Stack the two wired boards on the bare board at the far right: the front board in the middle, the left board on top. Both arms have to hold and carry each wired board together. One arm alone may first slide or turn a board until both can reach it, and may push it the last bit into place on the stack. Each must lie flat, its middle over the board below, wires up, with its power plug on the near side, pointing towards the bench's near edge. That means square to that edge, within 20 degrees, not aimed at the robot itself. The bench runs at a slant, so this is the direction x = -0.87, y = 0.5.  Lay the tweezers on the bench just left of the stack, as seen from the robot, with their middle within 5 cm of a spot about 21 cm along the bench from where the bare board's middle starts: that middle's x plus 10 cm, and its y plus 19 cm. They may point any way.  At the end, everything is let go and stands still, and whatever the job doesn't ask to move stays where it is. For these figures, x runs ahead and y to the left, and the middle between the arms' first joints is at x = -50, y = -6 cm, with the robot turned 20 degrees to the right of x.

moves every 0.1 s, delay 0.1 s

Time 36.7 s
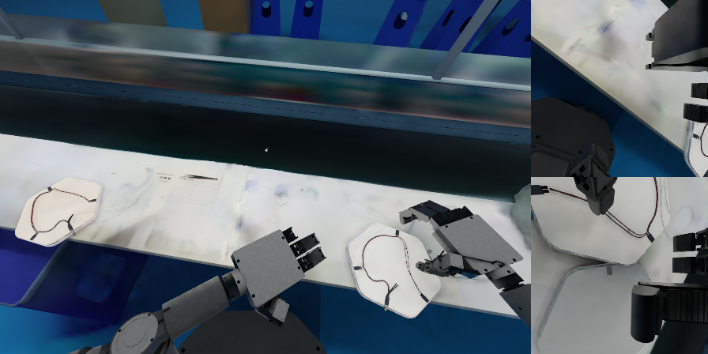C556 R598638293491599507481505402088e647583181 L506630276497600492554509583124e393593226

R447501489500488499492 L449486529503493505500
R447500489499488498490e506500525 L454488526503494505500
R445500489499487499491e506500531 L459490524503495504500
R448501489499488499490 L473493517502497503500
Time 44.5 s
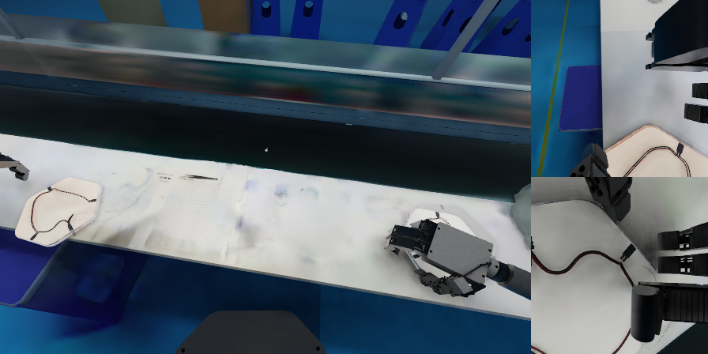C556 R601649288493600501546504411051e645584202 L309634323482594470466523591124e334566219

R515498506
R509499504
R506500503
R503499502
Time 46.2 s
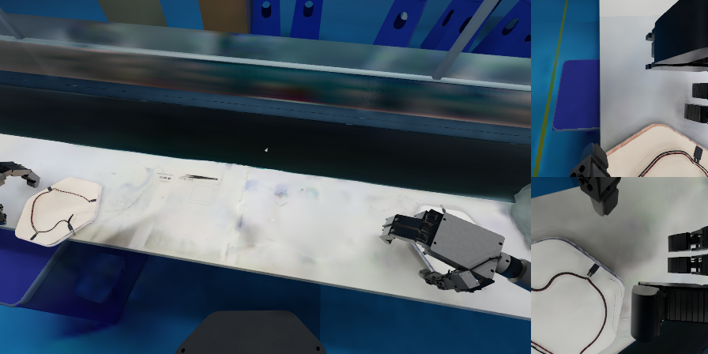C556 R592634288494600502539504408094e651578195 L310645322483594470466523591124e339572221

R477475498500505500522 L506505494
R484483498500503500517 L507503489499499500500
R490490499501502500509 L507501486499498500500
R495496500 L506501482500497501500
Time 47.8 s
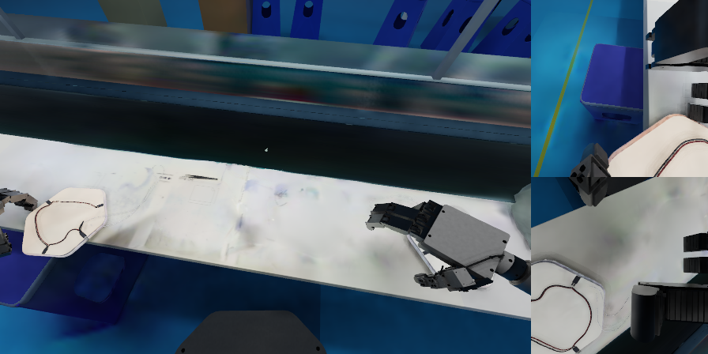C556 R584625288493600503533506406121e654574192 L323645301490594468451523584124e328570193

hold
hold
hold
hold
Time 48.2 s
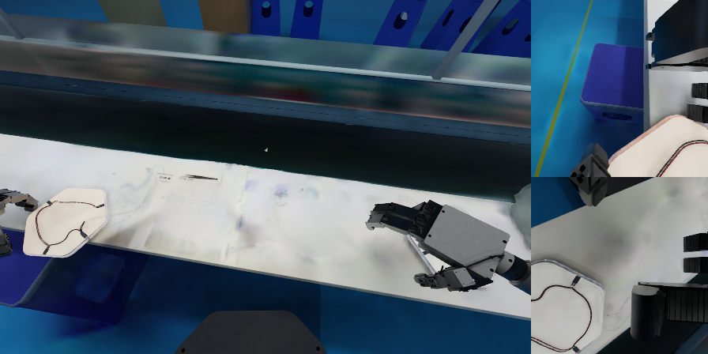C556 R584625288493600503533506406121e654574192 L322645300488594468451523584124e328570193

hold
hold
hold
L498497501
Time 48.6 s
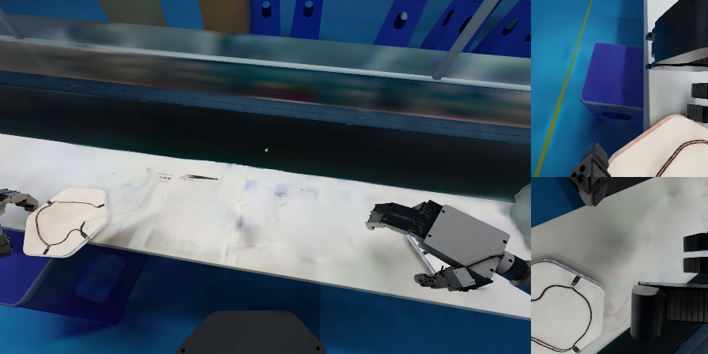C556 R584625288493600503533506406121e654574192 L323645300488594468451523584124e328569193

L497495501
L494489504
L491484506501500500500
L492483514505506497500
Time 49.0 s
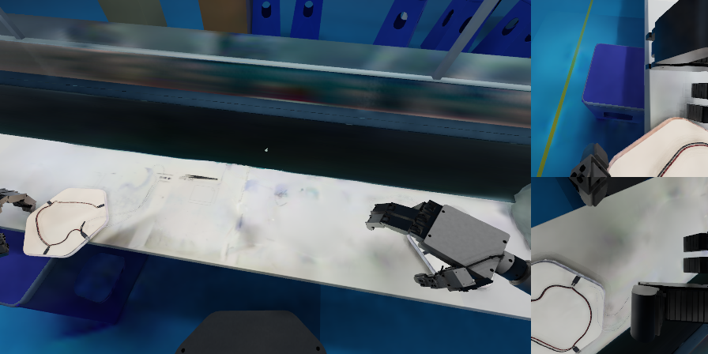C556 R584625288493600503533506406121e654574192 L321642301489594468451523584124e328570194

L493484521508511495500
L495489524510513494500
L500495526511515492500
L503496521510511492500
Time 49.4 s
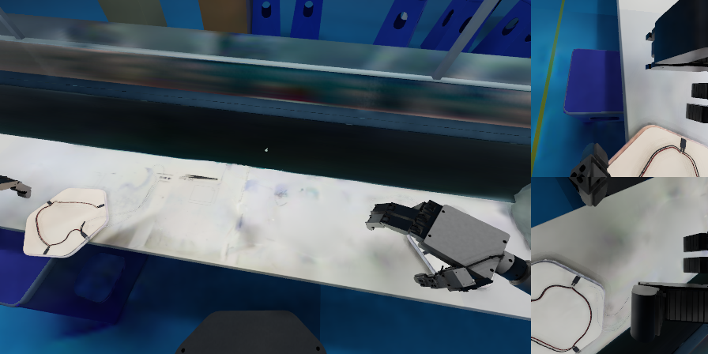C556 R584625288493600503533506406121e654574192 L317639310490598482471515595124e334579197

L504499513506508495500
L502498508503504498500
L501498503
hold
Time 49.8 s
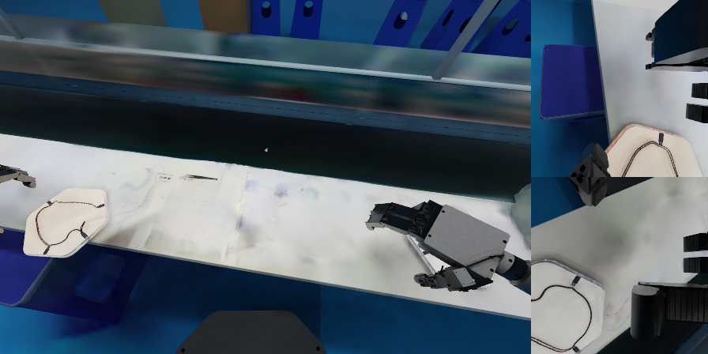C556 R584625288493600503533506406121e654574192 L318637315493599489478509597124e339583205

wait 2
L500502500
L501505500
L502511500
L502515500
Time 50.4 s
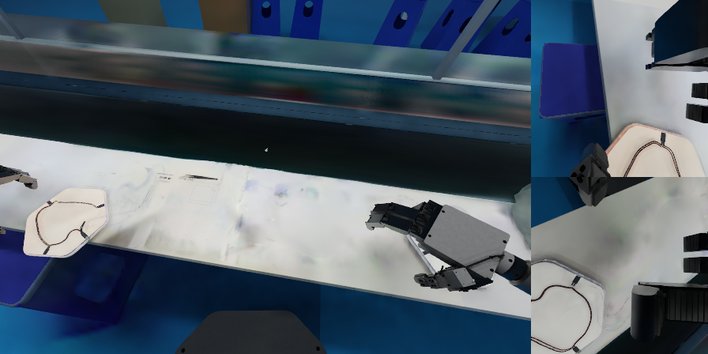C556 R584625288493600503533506406121e654574192 L318640314493599489478509597124e340584206

L503518500
L504520501
L505516501
L506513500
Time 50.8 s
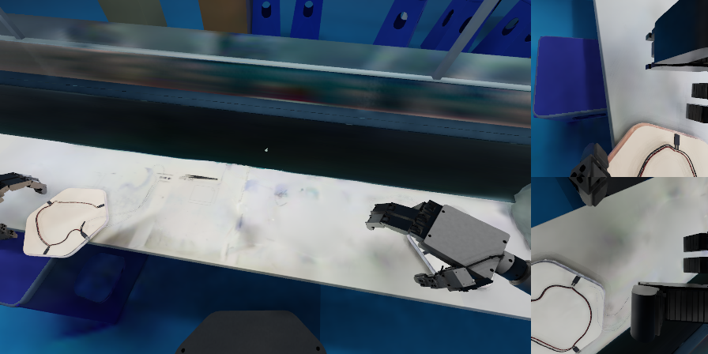C556 R584625288493600503533506406121e654574192 L320647314494599489478509597124e344586209

L508508500
L510503500
L515501498
L520501497
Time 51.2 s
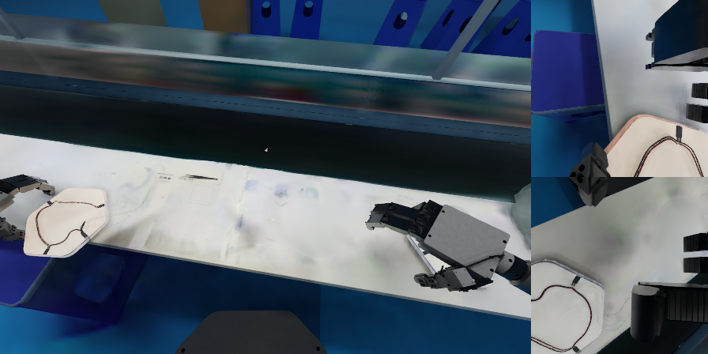C556 R584625288493600503533506406121e654574192 L324649315493599489478509597124e346589208

L527502496
L530502496e509513481
L532502496e510512483
L533501497
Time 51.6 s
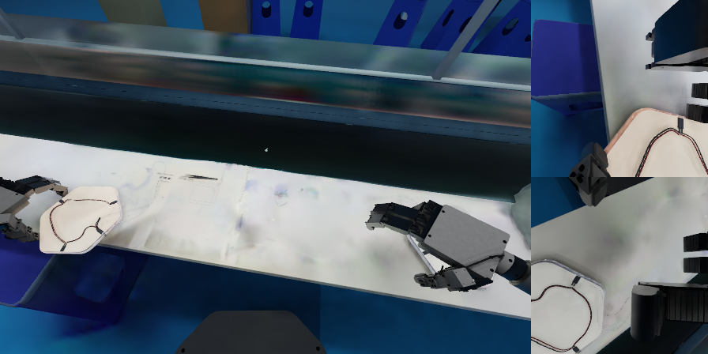C556 R584625288493600503533506406121e654574192 L337649314494599489478509597124e349593200

L533501497
L533502497500501500500
L532501498
L533500499500501500500
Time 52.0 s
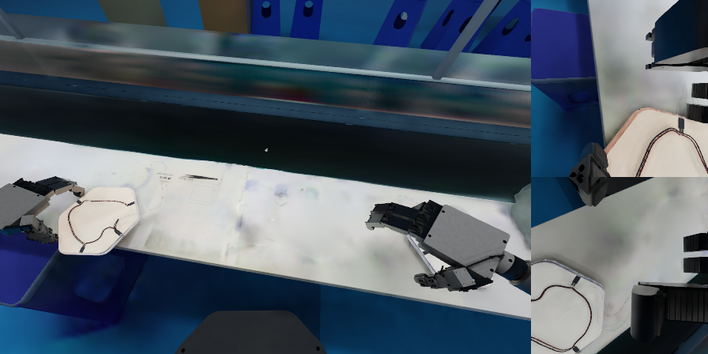C556 R584625288493600503533506406121e654574192 L351649313494599490479509597125e352596196

L533501499500502500500
L534501499
L534500500500502500500
L533500500
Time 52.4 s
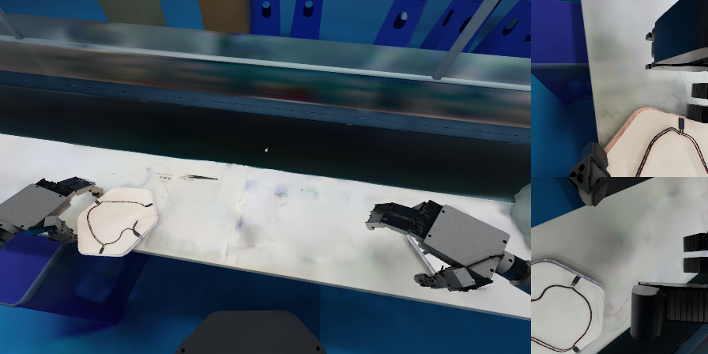C556 R584625288493600503533506406121e654574192 L365649313493599490481509598124e355598194

L534501500500503500500
L534500500500503500500
L534499500500503500500
L534500500500503500500
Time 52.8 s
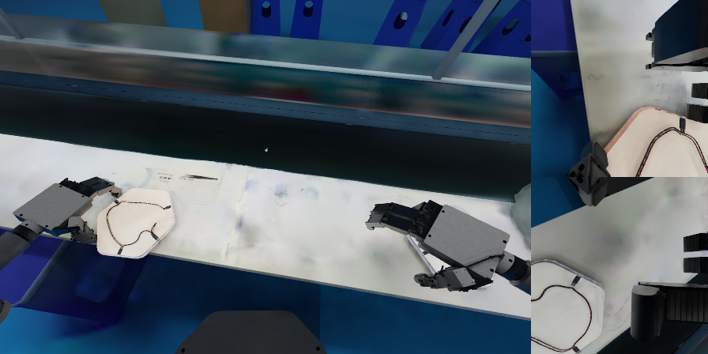C556 R584625288493600503533506406121e654574192 L379649314493599490485509598124e359599195

L533500501500503500500
L534500501500504500500
L532499502500504500500
L534500501500505500500
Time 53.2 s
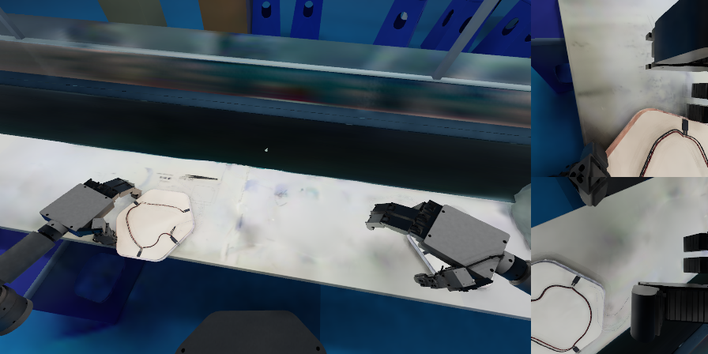C556 R584625288493600503533506406121e654574192 L394650314492599490490509599125e362600197

L533500501500505500500
L534499501500505500500
L532499502501505500500
L532500502500506500500
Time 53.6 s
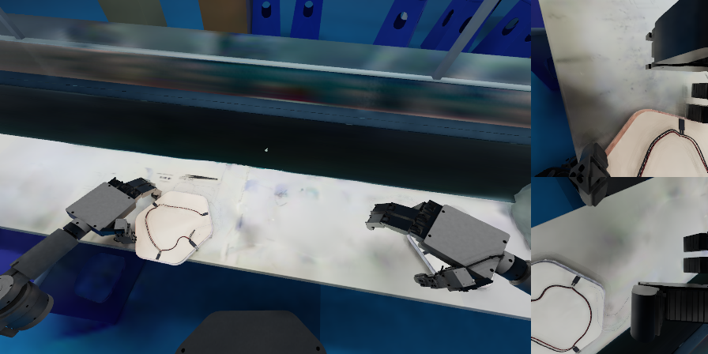C556 R584625288493600503533506406121e654574192 L408650315491599491498509600125e365600201

L534500501500507500500e505497515
L533498503501507500500
L534499501499507499500
L534499501500508500500
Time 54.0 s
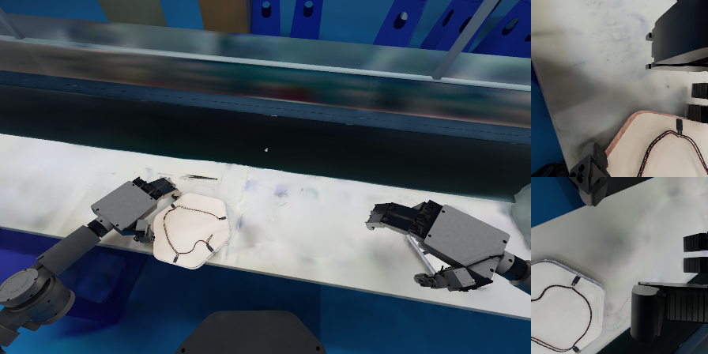C556 R584625288493600503533506406121e654574192 L423650315491599491509509599125e368600207

L533499502501508500500
L533499501500509500500
L534499500500510500500
L534499500500510500500
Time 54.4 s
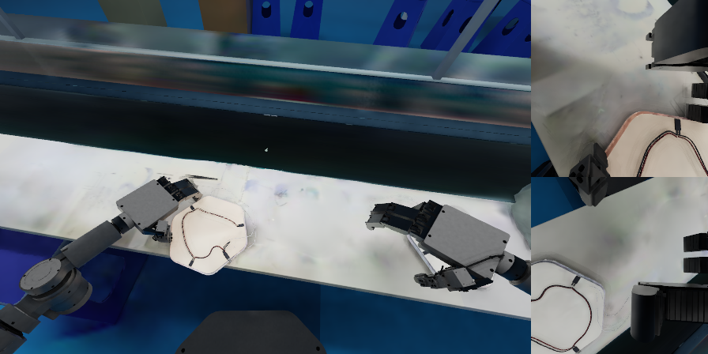C556 R584625288493600503533506406121e654574192 L437650316489599493522509597125e373599213

L535499499500510499500
L534499499500510500500
L534499498500510500500
L533499498500511500500
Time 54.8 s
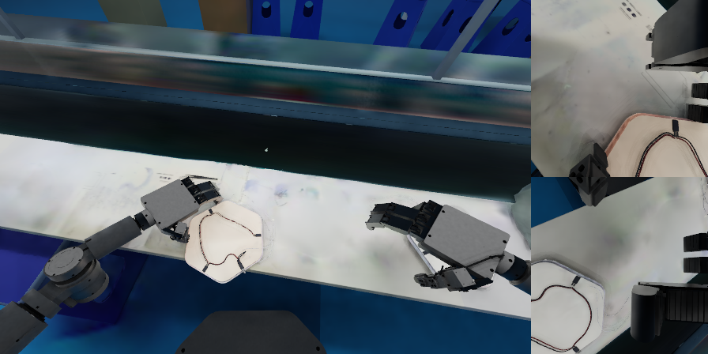C556 R584625288493600503533506406121e654574192 L451650315488599495536509593125e379597220

L534499496500512500500
L533499496500511500500
L530499496500510499500
L524499497500509500500
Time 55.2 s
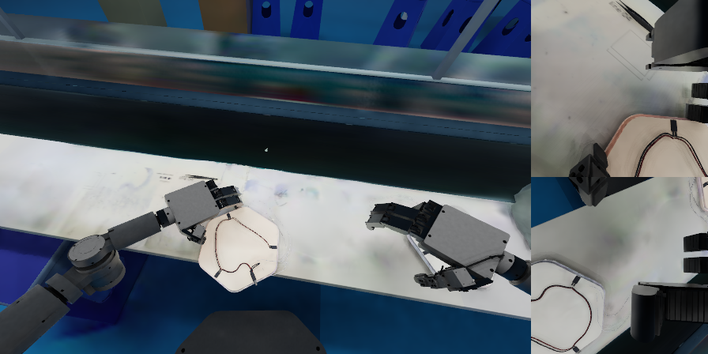C556 R584625288493600503533506406121e654574192 L465650314488599497551509586124e386595226

L517499498500506500500
L511498499501504500500
L505499500
L501500500
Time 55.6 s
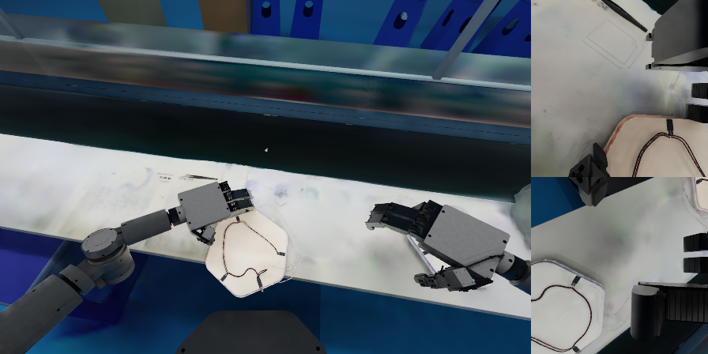C556 R584625288493600503533506406121e654574192 L470649313488599498557509582125e390593229

hold
hold
L499497501
L498494503
L495489505500499500500
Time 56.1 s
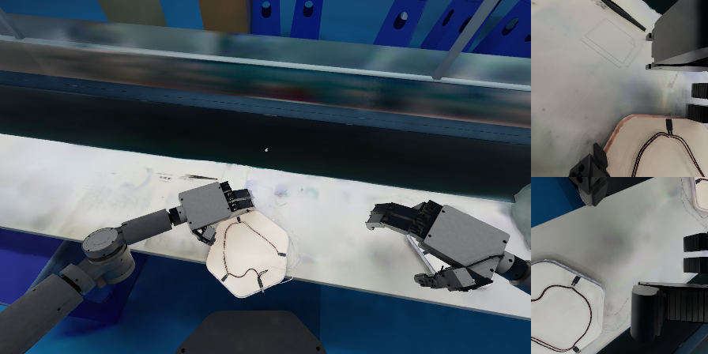C556 R584625288493600503533506406121e654574192 L470648313488599498557509582125e389593230

L493484507
L491482504500496500500
L489480501500492500500
L489485496501490501500
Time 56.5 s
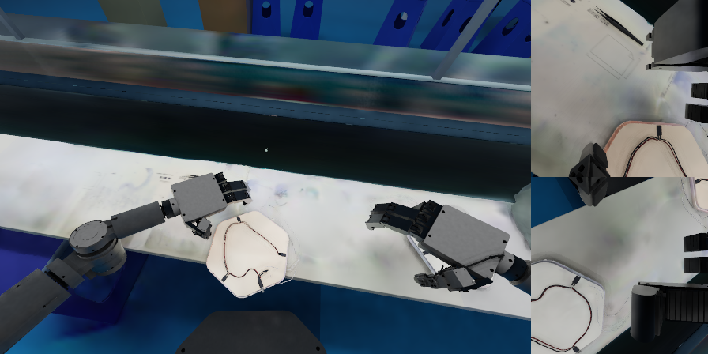C556 R584625288493600503533506406121e654574192 L467640315490599496551509585124e383592230

L488490493501488501500
L492494494500491500500
L494497496501494501500
L497498499501497501500
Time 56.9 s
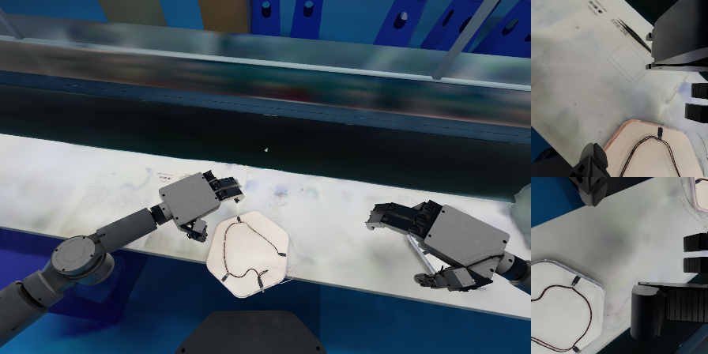C556 R584625288493600503533506406121e654574192 L464637312490599494539509591124e375591229

hold
hold
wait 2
L500503499
L500505499
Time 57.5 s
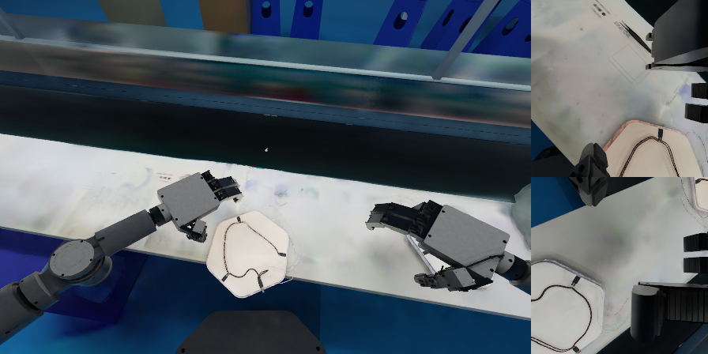C556 R584625288493600503533506406121e654574192 L463637312489599496539508592124e375591228

L501510499
L502514499
L503519497
L502521497
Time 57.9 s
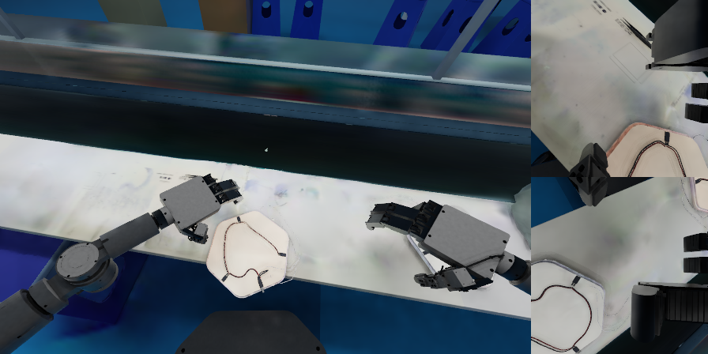C556 R584625288493600503533506406122e654574192 L463643312488599496539508592124e380595224

L503519496
L504515496
L506509495
L507505494
